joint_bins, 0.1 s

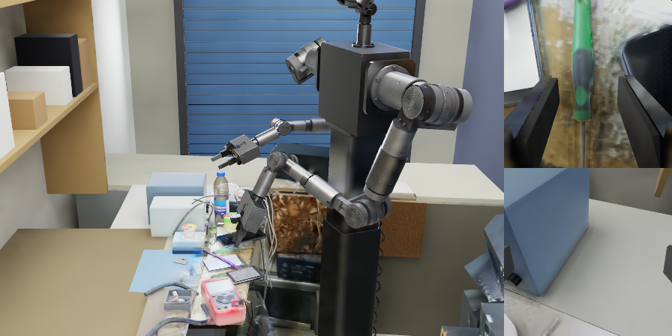R joints 61 -72 -77 -120 27 24 -8, 369 -418 153, 93 1 -37, 2 -100 2, 80. L joints -99 -107 156 -87 20 92 -54, 444 24 37, 42 -6 -90, -16 -99 0, 30. Camera 990 1676 927, -32 -88 -34, -94 34 0

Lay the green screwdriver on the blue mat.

128 128 128 128 128 128 128 255 128 128 128 128 128 127 128 83
